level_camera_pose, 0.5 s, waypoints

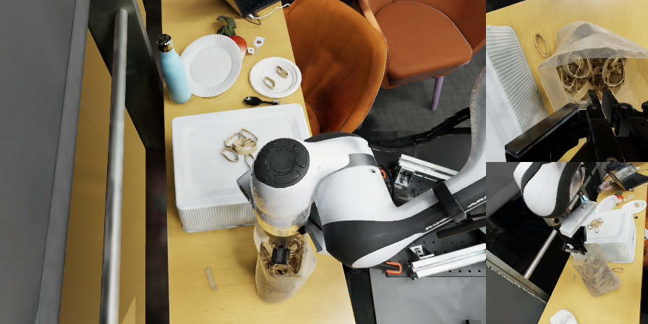R 84 757 204, 10 99 -2, -15 -1 -99, 11. Camera 1009, 0 89 45, 100 0 0
R521689301510599498485499401011

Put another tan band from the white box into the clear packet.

R509688342506600498446501416012
